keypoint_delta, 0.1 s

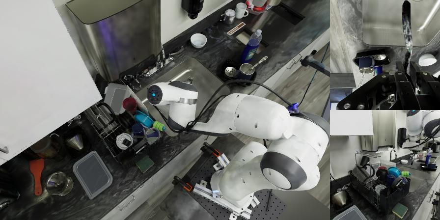R 92 938 585, 39 76 52, -75 -7 66, 12. Camera 1251, 0 89 45, 100 1 0

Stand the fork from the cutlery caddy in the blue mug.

R526511527493498507511500491
